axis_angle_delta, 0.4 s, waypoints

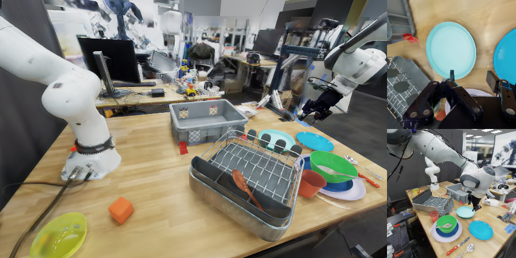R 664 -162 148, 13 39 -91, -22 -88 -41, 60. Camera 177 574 527, 80 -25 -55, -28 -96 3

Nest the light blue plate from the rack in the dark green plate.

position: -0.8 0.7 1.3; rotation: 0.13 0.93 0.35 1.3; gripper: 6.0
